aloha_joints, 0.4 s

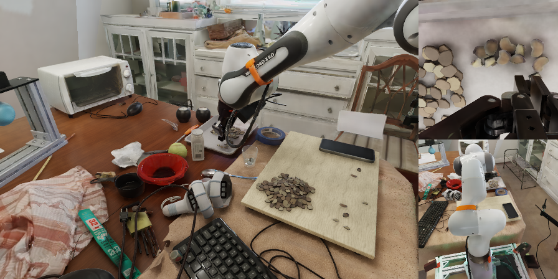R joints -4 52 -11 -81 10 144 -11, 763 -168 40, 20 -8 -98, 10 99 -6, 10. Camera 382 535 501, 46 -73 -51, -85 -53 0
[-0.063, 0.905, -0.189, -1.405, 0.170, 2.518, -0.199, 0.12]

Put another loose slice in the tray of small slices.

[-0.085, 0.938, -0.165, -1.364, 0.186, 2.510, -0.218, 0.03]
